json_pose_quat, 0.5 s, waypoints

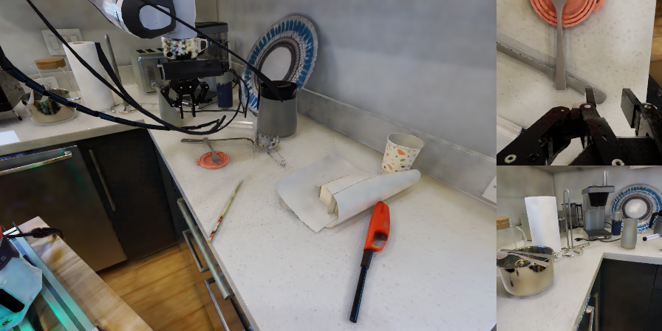R 539 -39 133, 7 14 -99, -84 54 1, 32. Camera 67 -597 405, 68 48 -55, 57 -82 0
{"arm": {"position": [0.539, -0.039, 0.133], "rotation": [0.065, -0.480, 0.874, 0.043], "gripper": 0.032}}

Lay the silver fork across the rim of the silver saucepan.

{"arm": {"position": [0.556, -0.116, 0.120], "rotation": [0.075, -0.471, 0.878, 0.043]}}
